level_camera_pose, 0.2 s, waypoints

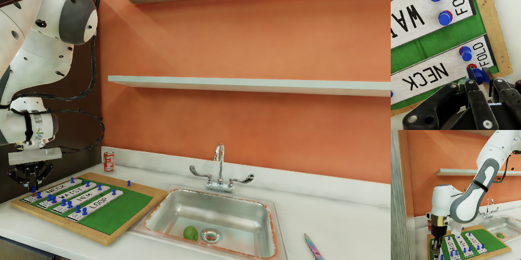R -597 358 679, -9 99 9, -69 1 -73, 12. Camera 532, 1 16 99, 100 -5 0
R351590420491599509431501427012

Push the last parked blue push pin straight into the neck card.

R351590420491599510431501427000
